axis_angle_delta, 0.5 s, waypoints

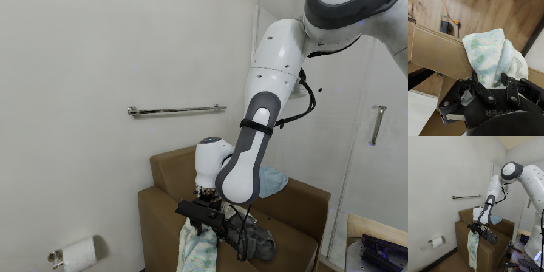R 483 95 -56, 1 0 -100, 97 25 1, 65. Camera 196 452 400, 64 -74 -21, -75 -66 0

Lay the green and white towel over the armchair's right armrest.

position: -0.3 0.0 -0.2; rotation: -0.02 1.00 0.01 0.7; gripper: 1.7
